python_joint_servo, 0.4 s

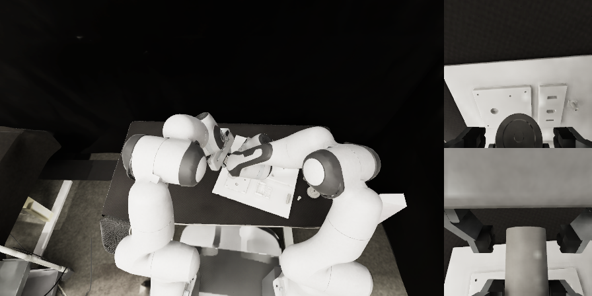R joints -13 28 40 -135 16 174 -20, 491 29 109, 14 41 -90, 94 -34 -1, 32. L joints -5 21 -9 -126 -35 138 -11, 505 67 119, -15 -41 -90, 94 -34 0, 57. Camera -145 49 1152, 57 4 -82, 7 -100 1
right.servo_j([-0.220, 0.489, 0.698, -2.361, 0.287, 3.045, -0.345])
right.gripper.move(0.032)
left.servo_j([-0.094, 0.363, -0.163, -2.205, -0.619, 2.417, -0.186])
left.gripper.move(0.057)

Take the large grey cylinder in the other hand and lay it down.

right.servo_j([-0.230, 0.496, 0.706, -2.366, 0.286, 3.060, -0.347])
right.gripper.move(0.000)
